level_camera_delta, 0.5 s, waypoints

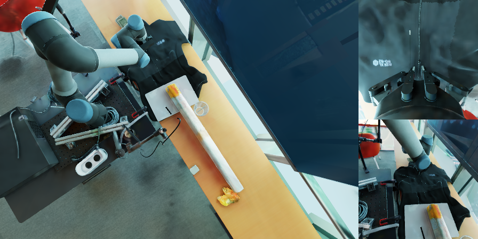R -227 1247 584, 0 100 0, -84 0 -54, 15. Camera 1302, 0 100 9, 100 0 0

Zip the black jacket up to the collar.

R485500535500501500485
